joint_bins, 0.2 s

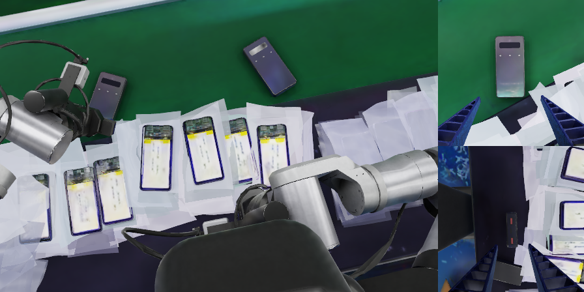R joints -46 -50 57 -146 -57 91 -85, 176 -64 172, 0 31 -95, 100 0 0, 49. L joints -53 52 -56 -83 61 55 75, 485 202 85, 36 -19 -91, -47 -88 0, 94. Camera 130 -8 1152, 21 -4 -98, -21 -98 0

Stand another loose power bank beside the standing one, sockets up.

128 128 128 128 128 128 128 123 125 109 124 160 128 117 142 235
